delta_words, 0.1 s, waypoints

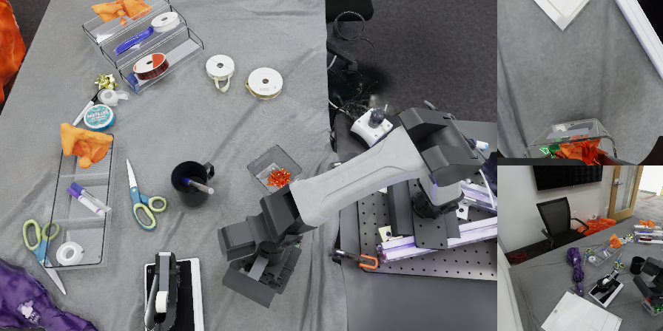R 53 808 194, -8 97 -21, -89 2 45, 61. Camera 886, 1 89 45, 100 -1 0

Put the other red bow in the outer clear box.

R right 1 down 5 tipaway 0 close 1
